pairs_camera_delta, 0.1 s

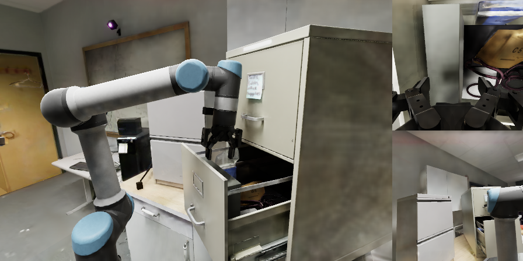R 80 86 660, -9 98 18, 93 2 38, 74. Camera 650, -4 -97 -23

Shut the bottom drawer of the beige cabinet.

position x=-23 y=-28 z=+6 rotation rx=+0.0 ry=+2.7 rz=-7.5 grip=-40
